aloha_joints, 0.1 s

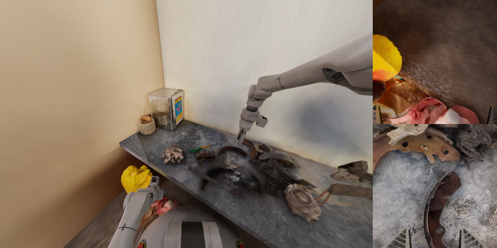R joints 70 -30 -154 -70 -116 26 -55, 593 -337 117, 3 2 -100, -94 34 -3, 55. L joints 66 -1 0 -102 1 55 -1, 435 217 -237, 50 -2 -87, -1 -100 2, 119. Base. Camera 43 24 604, 84 0 -54, 0 -100 0
[1.161, -0.018, 0.003, -1.778, 0.012, 0.966, -0.015, 0.99, 1.220, -0.530, -2.694, -1.219, -2.016, 0.456, -0.957, 0.46, 0.000, 0.000, 0.000]

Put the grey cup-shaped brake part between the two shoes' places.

[1.161, -0.018, 0.003, -1.778, 0.012, 0.966, -0.015, 0.99, 1.278, -0.609, -2.701, -1.294, -1.883, 0.655, -0.807, 0.46, 0.000, 0.000, 0.000]
